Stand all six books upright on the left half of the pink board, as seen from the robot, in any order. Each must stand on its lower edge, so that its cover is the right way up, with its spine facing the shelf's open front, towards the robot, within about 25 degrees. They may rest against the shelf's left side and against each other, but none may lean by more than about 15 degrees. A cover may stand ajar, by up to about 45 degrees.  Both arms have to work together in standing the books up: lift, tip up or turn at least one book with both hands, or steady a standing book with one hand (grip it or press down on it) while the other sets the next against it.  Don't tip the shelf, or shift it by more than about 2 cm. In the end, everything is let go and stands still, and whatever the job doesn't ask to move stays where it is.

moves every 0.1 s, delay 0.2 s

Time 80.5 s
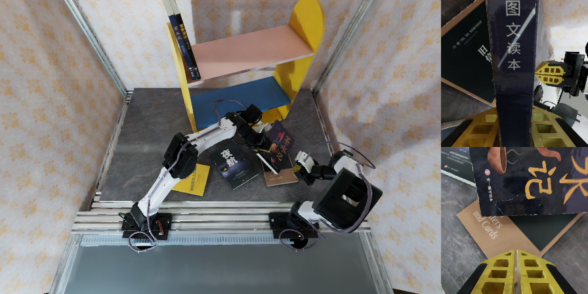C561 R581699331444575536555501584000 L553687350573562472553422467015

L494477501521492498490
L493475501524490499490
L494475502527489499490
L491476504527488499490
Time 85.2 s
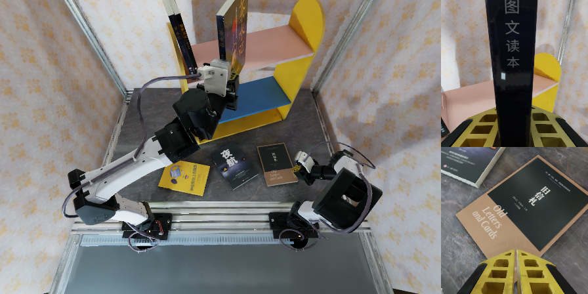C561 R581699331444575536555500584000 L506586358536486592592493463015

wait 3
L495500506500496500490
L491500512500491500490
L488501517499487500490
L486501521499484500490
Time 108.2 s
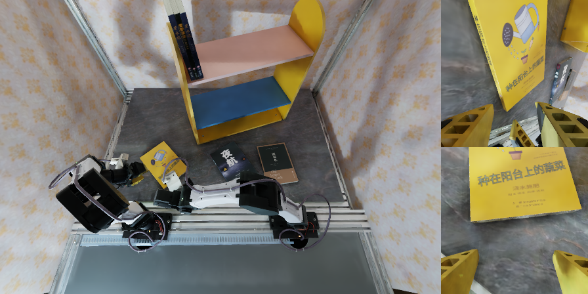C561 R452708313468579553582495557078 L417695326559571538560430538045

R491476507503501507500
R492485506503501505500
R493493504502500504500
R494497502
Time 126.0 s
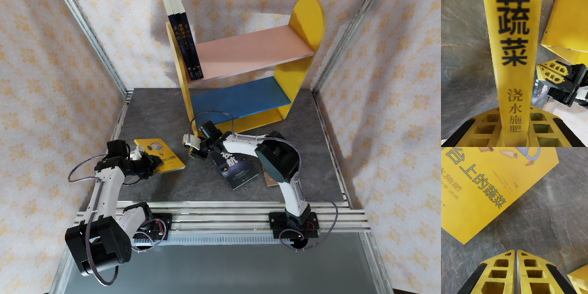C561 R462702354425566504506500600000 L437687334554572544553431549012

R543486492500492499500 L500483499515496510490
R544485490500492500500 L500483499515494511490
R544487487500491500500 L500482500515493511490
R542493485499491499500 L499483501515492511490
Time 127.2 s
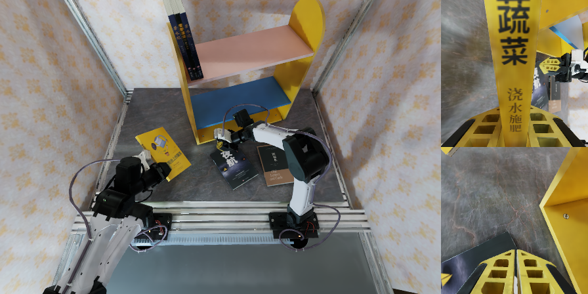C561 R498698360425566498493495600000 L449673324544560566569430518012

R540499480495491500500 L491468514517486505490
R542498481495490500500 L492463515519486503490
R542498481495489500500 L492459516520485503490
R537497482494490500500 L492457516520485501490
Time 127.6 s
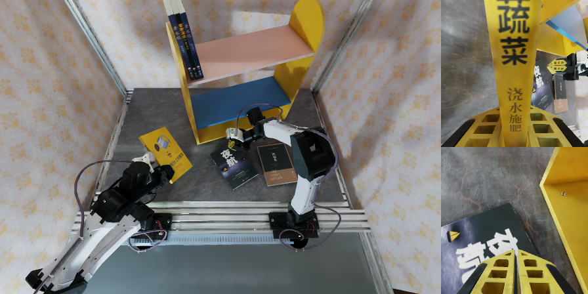C561 R511699361426567495488494599000 L451673323541560569574434514012

R538500484493489500500 L494453516520484500490
R539506482491487500500 L495451517520484500490
R536510480490488500500 L496453516519484501490
R529511477489487499500 L501449515521484502490
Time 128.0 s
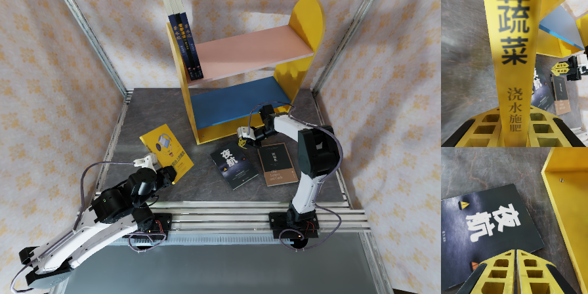C561 R523698364427568492481491598000 L454669321539555574577437507012

R521510475489486499500 L505444514524483503490
R512506476489488499500 L501449514522484501490
R508504476489492499500 L501446517522483501490
R506502475489495498500 L502444518523482501490
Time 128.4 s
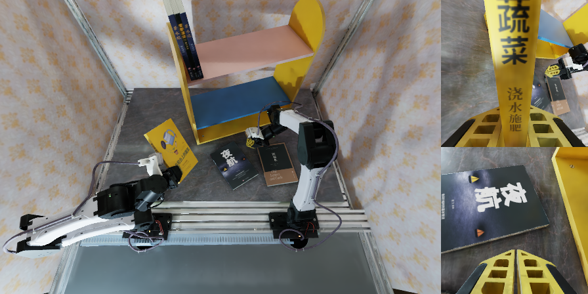C561 R532701365429568485471491595000 L461662320538549579581441498012

R504500478489497498500 L511438515524485502490
R504500480489498498500 L509446513521487501490
R504501480489499498500 L507447515521487501490
R504501482489499498500 L507445517521487503490
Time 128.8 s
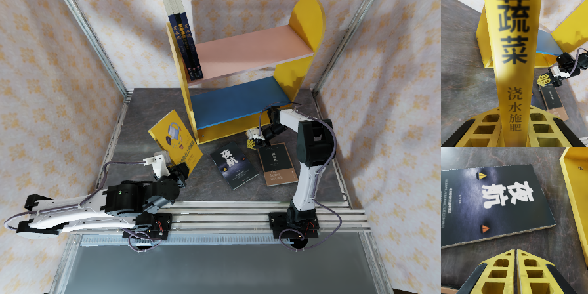C561 R533702363429568481467491594000 L468653321534540585584446492012

R503501484491500498500 L514439516522489504490
R502501488492500499500 L511446514520490504490
R502499492495500499500 L510448515519490504490
R501499495497500499500 L510447517518491505490
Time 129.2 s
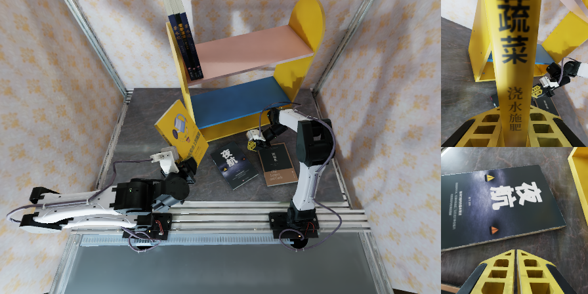C561 R533702360430568476466498594000 L475644323531530590586450487012

R500499498 L515441520519491505490
L509448518516490503490
L508449521515490503490
L508448523514490504490
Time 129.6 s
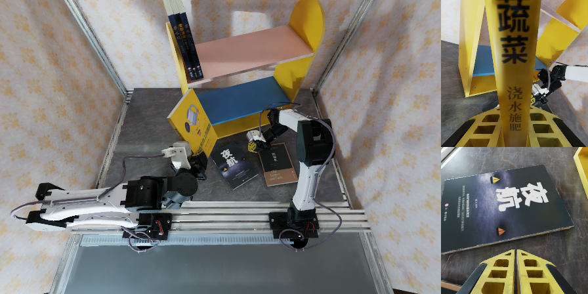C561 R534702358431567474466501594000 L484635325533521592588458478012

L512444527514491504490
L508453522512492503490
L509455522511494503490
L512455524510496503490
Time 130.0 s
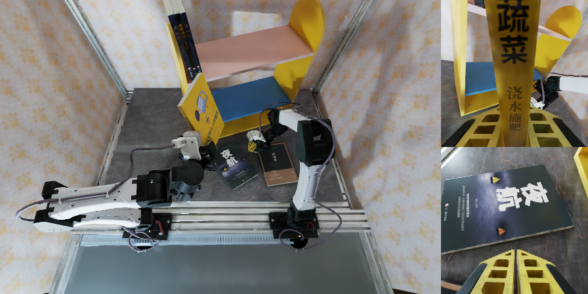C561 R534702358431567474466502594000 L491625330530514594591466476012

L517451528510497504490
L513457523509497502490
L512458523508498503490
L512458526507499503490
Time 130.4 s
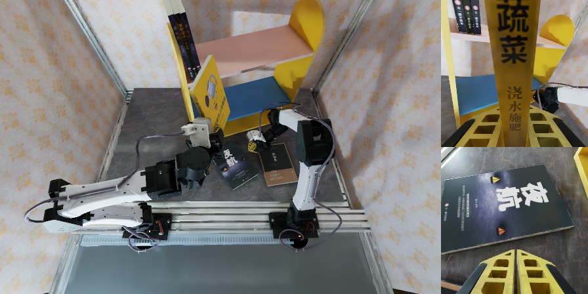C561 R534702358431567474466502594000 L497617336530509595593473473012

L514453531508499504490
L510462525506499503490
L510465524505500505490
L509467524505501506490
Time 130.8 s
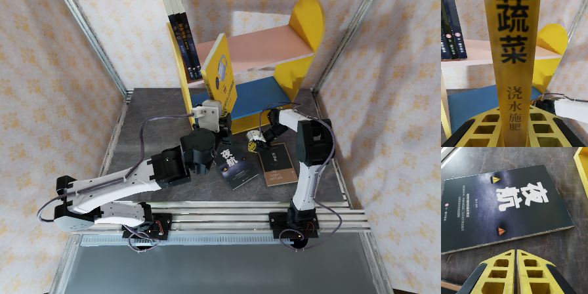C561 R534702358431567474466502594000 L502607344531505595593478470012

L508467527504501507490
L506472524503500507490
L502482516502499506490
L500485513501500506490
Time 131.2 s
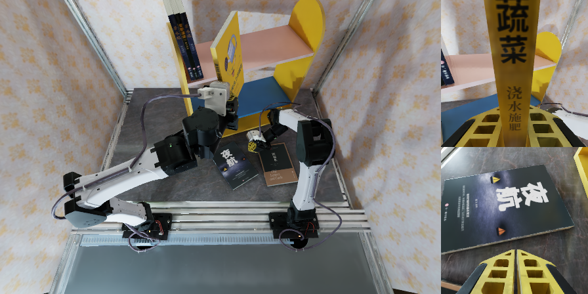C561 R534702358431567474466502594000 L506598350535502594592483466012

L498487512501500506490
L497483514501499505490
L496483513501498504490
L496484512501498504490
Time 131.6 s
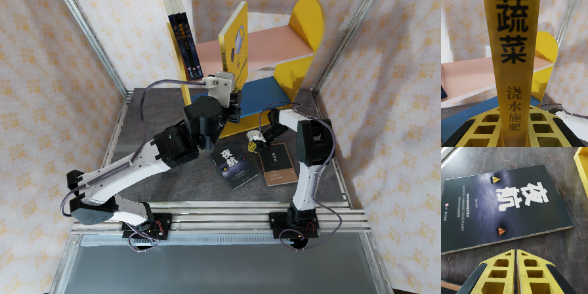C561 R534702358431567474466502594000 L508595353539504592592487462012

L496486512501498504490
L495486512501498504490
L495486512501497504490
L495487511502497502490
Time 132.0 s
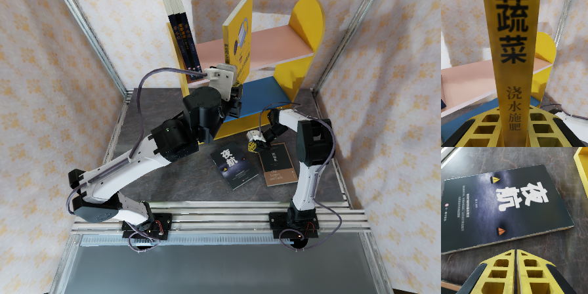C561 R534702358431567474466502594000 L509592355541505591591490460012

L494490509502496501490
L493492508502496501490
L493492508502495500490
L493491508502495500490
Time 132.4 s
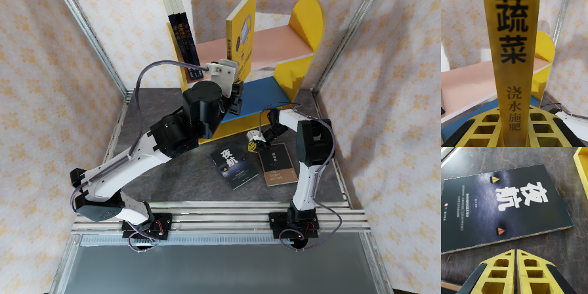C561 R534702358431567474466501594000 L510591355543507590590493458012

L492490509502495499490
L492491508502495499490
L494493505501496499490
L496496502501497499490
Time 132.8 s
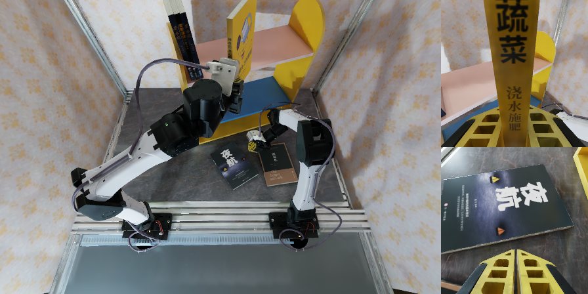C561 R534702358431567474466501594000 L509590357542506590591493458012

L497498501
L497500501
hold
hold
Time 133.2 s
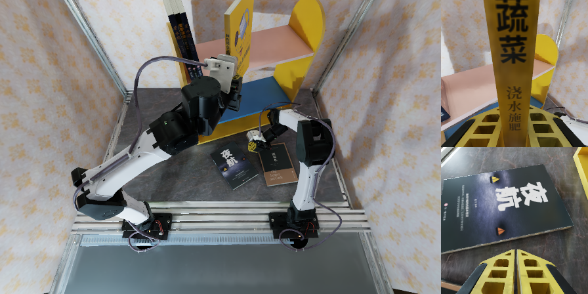C561 R534702358431567474466501594000 L508588357540505591591493460012

hold
hold
hold
hold
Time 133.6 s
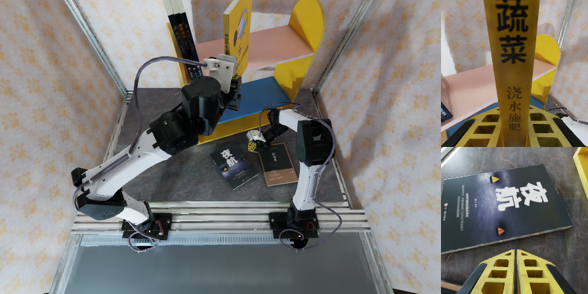C561 R534702358431567474466501594000 L508588358539505592592493461012

L497501506500496500490
L493501512500491500490
L489502518500487500490
L486500522500485499490
L482499522501483498490
L480498520501483497490
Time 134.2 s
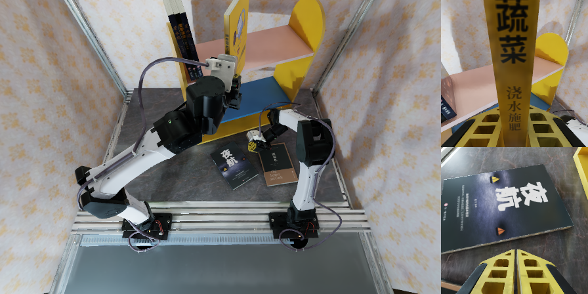C561 R534702358431567474466501594000 L507590361532506594595495468012

L479498518501482497490
L480498518501482496490
L479499517501482496490
L478502517501481496490
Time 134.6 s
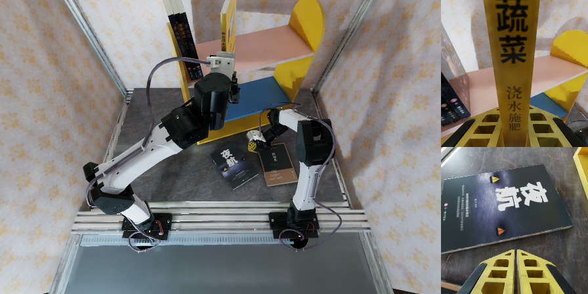C561 R534702358431567474466501594000 L503592367517507598599497483012

L477503516501481495490
L477504516501481495490
L477504514501482495490
L478503512502482495490
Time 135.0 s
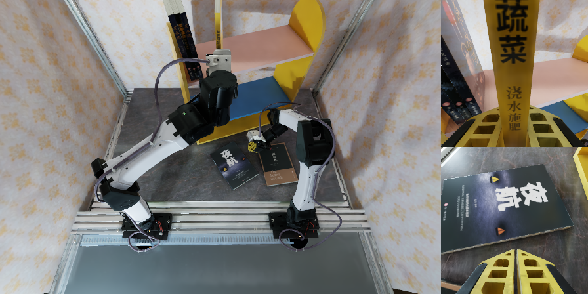C561 R534702358431567474466501594000 L498594371500507600600498500012

L478504510502483496490
L479504509501483496490
L479507508501483496490
L480510507501482497490
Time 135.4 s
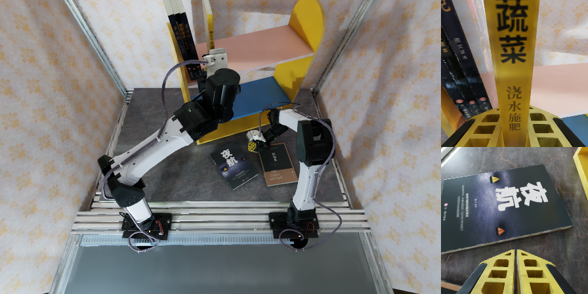C561 R534702359431567474466501594000 L493596375484506599599496516012

L483513505499486499490
L488513504499491500490
L492512502499495501490
L494512501498496501490
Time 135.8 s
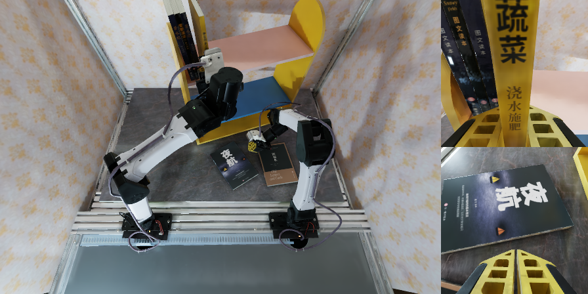C561 R534702359431567474466501594000 L488598377471505596595492529012

L494514500499497500490
L494514500499497499490
L494514500500498497490
L493510499501499495490
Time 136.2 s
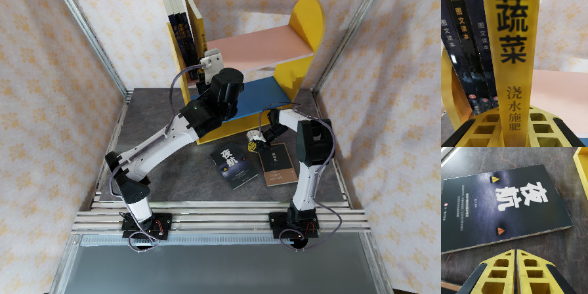C561 R534702359431567474466501594000 L488600377468505595594491532012

L495510499500500496490
L496510500499501497490
L497510500
L497510500
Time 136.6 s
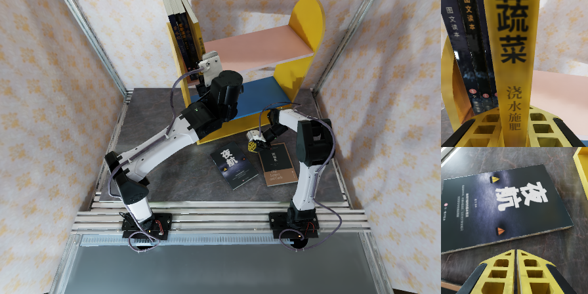C561 R534702359431567474466501594000 L487600377467504594593485533012

L497510500498501499532
L497510500498501499532
L497510500498501500524
L497508500497501502500
L498504499498501502500
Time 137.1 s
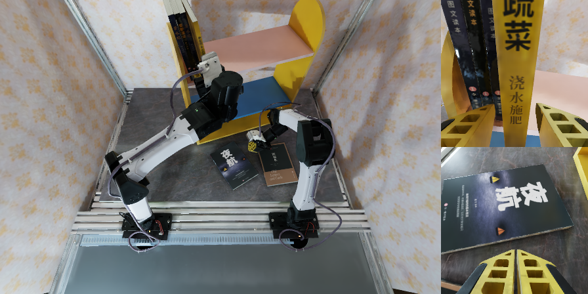C561 R534702359431567474466501594000 L487601378467504594593483533042

L498501499498501502500
L500499491498502503500
L502498485499503503500
L507500478500505503500
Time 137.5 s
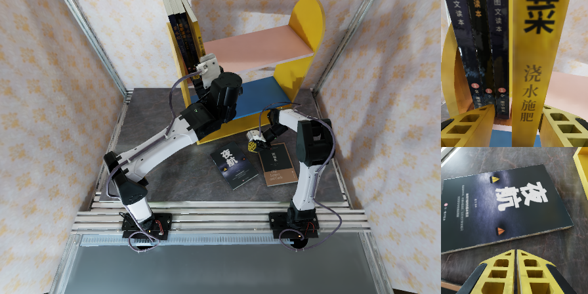C561 R534702359431567474466501594000 L486602377467505594593482533042

L512500475501506503500
L514499480502505502500
L515498484503505501500
L512498486504503500500
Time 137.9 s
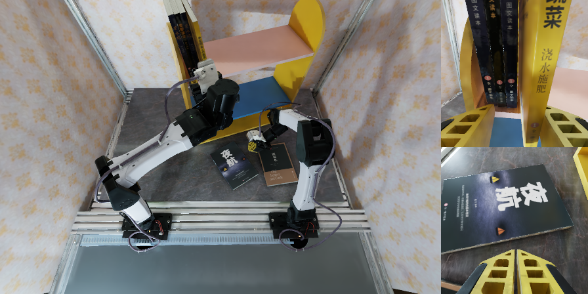C561 R534702359431567474466501594000 L486603372471505596594485529042

L511498485504503500500
L510495487504502499500
L507493489504501499500
L506494490503501499500
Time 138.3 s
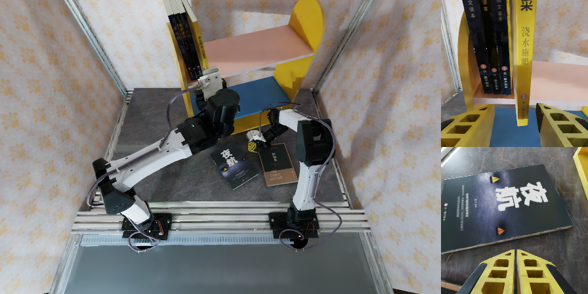C561 R534702359431567474466501594000 L489605368476503597596486524042

L506496489
L507497488503501499500
L506498490
L505499491
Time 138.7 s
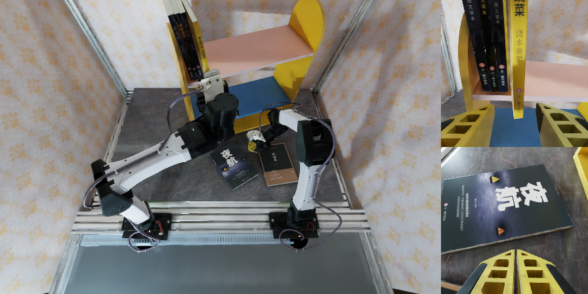C561 R534702359431567474466501594000 L491604366479502598597485521042

L504496494502499499465
L503496495502498499465
L502497495502498500483
L502497495
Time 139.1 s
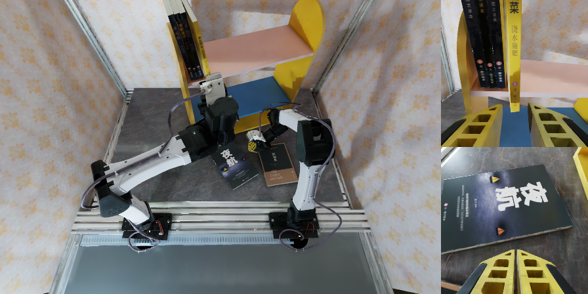C561 R534702359431567474466501594000 L492605364480501598597485520015

L502497495
L501497496
L501497497
hold
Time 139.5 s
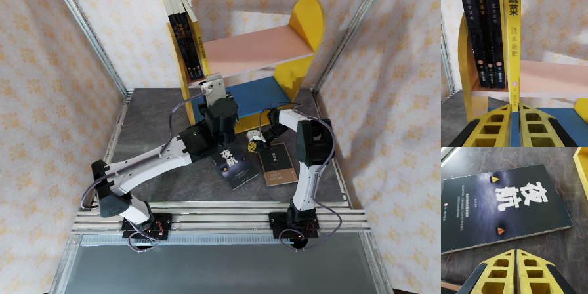C561 R534702359431567474466501594000 L492604364480500598597485520005

hold
L502502500
L502502501
L502503501
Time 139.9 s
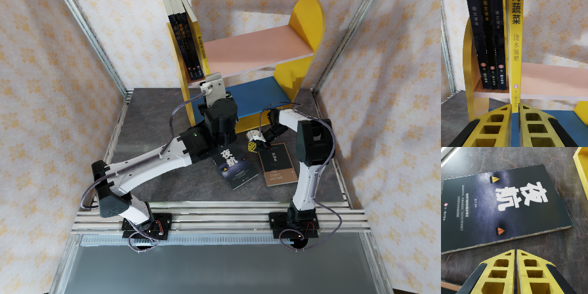C561 R534702359431567474466501594000 L492603363478499598596484521005

L502503501
L502503501
L502503501
L502503501
L502503501
L502503501
L502503501
L502503501
L502502501
L502502501
L502502501
L502502501
L501502501
L501502501
hold
L501502506499498501500
L500502512499497501500
L498502516499495501500
L494496517500495500500
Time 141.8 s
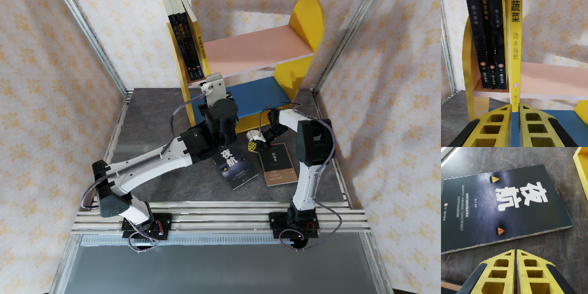C561 R534702359431567474466501594000 L493604363478499598597485521005

L487490522501493498500
L485487524502492497500
L488488519502494497500
L489491517501495498500
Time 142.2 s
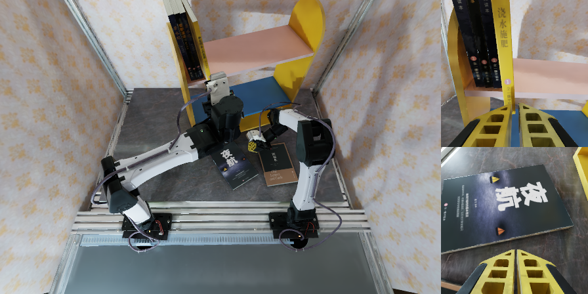C561 R534702359431567474466501594000 L493607369474500597596488526005

L489491517501495499500
L489490518501494498500
L490491514501495499500
L491492512500496499500
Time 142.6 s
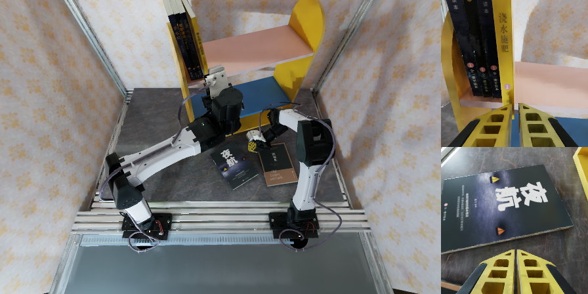C561 R534702359431567474466501594000 L491606373470500595594486530005

L491493511500496499500
L490493513500496499500
L489494513501496499500
L489494513500496500500
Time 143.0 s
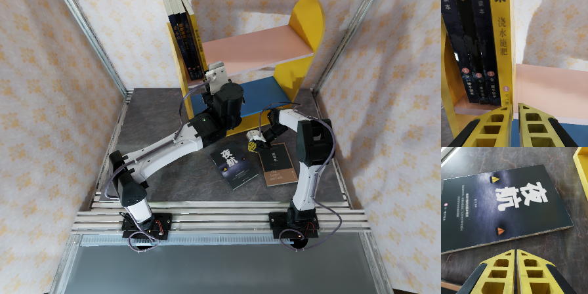C561 R534702359431567474466501594000 L491605376467500594594486533005

L491494512500496500500
L492493509501497499500
L493494506
L493494505
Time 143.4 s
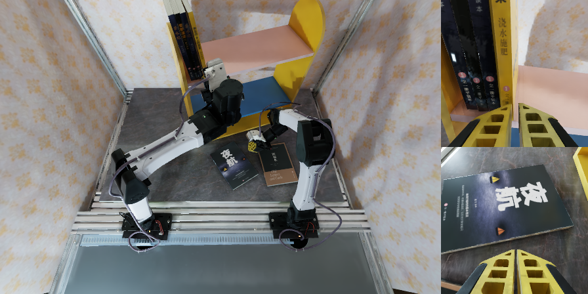C561 R534702359431567474466501594000 L489605379465500594593486535005

L493494505
L493494505
L494494504
L496495502
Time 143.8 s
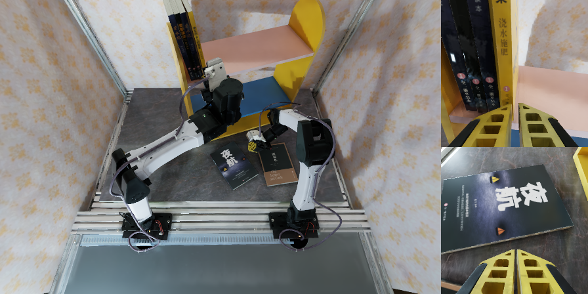C561 R534702359431567474466501594000 L489605379464500593592486535005

L499496500
L500497499
hold
hold
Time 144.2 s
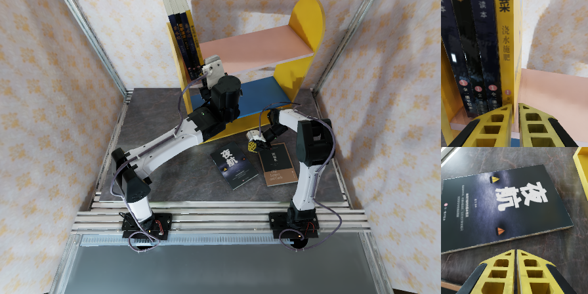C561 R534702359431567474466501594000 L488604380463499593592484537005

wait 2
L503501494
L506501488
L507502482497501498500
L508503477495502496500
L507504473493503492505
L506509472492503491505
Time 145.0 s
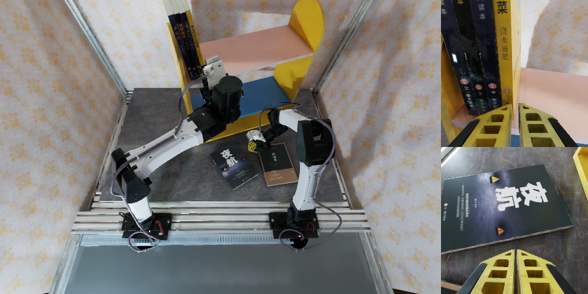C561 R534702359431567474466501594000 L489604379464501593592486536005

L506523471489504491506
L507535469486505492500
L508545467484507490507
L507549465482508488505
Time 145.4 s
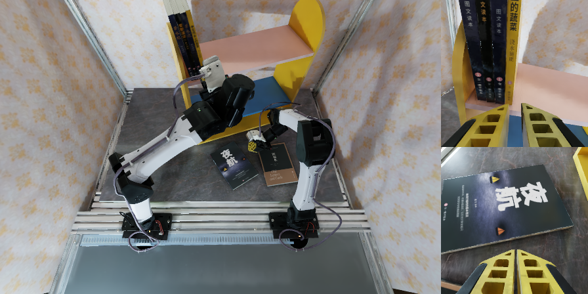C561 R534702359431567474466501594000 L491602371469510594591476533012

L504544470484507489500
L502543471485506488505
L500543471486506487505
L497541470487506486500
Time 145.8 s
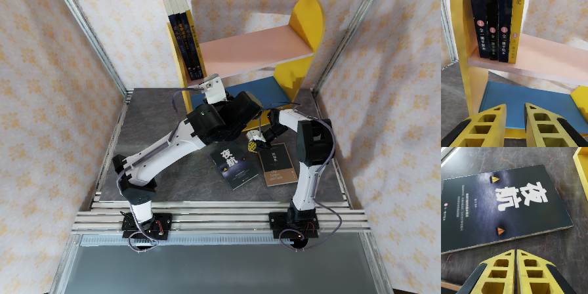C561 R534702359431567474466501594000 L494614363478527594592473529018

L495535470489506484505
L495530471490505481505
L498529474491505480500
L503531477492505479505
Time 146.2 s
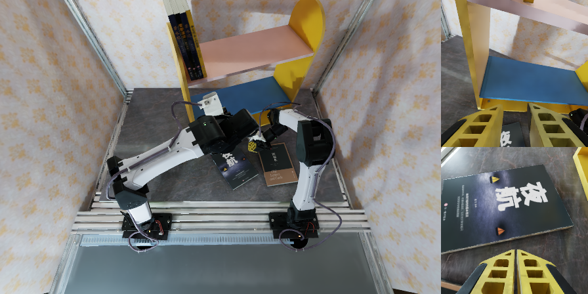C561 R534702359431567474466501594000 L494630356485543589592472528025

L504534478492505479505
L506533479492506479500
L507532481492506478505
L507532482492506478505
